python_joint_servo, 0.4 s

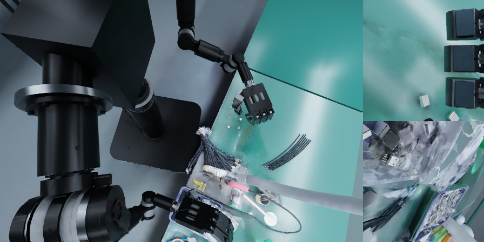R joints 90 -53 -144 -55 82 -89 -63, 414 -479 56, 32 -50 -81, -56 59 -59, 112, tips -111 -43 143, -157 -168 131, -132 -191 131, -106 -209 123. L joints -96 -93 -114 67 -78 -60 -62, 523 55 68, 0 13 -99, 92 -38 -5, 23, tips -112 70 128, -96 96 124, -73 116 124, -50 133 116. Torso joints 42. Base. Camera 254 -320 920, -6 31 -95, 98 19 0
right.servo_j([1.565, -0.917, -2.513, -0.958, 1.423, -1.548, -1.094])
right.gripper.move(0.112)
right.move_thumb(-0.111, -0.043, 0.143)
right.move_index(-0.157, -0.168, 0.131)
right.move_middle(-0.132, -0.191, 0.131)
right.move_ring(-0.106, -0.209, 0.123)
left.servo_j([-1.679, -1.622, -1.997, 1.163, -1.354, -1.046, -1.089])
left.gripper.move(0.023)
left.move_thumb(-0.112, 0.070, 0.128)
left.move_index(-0.096, 0.096, 0.124)
left.move_middle(-0.073, 0.116, 0.124)
left.move_ring(-0.050, 0.133, 0.116)
torso.move(0.042)
base.move(0.000, 0.000, 0.000)

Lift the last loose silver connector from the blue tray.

right.servo_j([1.562, -0.866, -2.560, -0.967, 1.376, -1.533, -1.019])
right.gripper.move(0.111)
right.move_thumb(-0.111, -0.044, 0.143)
right.move_middle(-0.133, -0.191, 0.130)
right.move_ring(-0.106, -0.210, 0.123)
left.gripper.move(0.022)
left.move_thumb(-0.113, 0.070, 0.128)
left.move_index(-0.095, 0.095, 0.124)
left.move_middle(-0.073, 0.115, 0.124)
left.move_ring(-0.049, 0.133, 0.116)
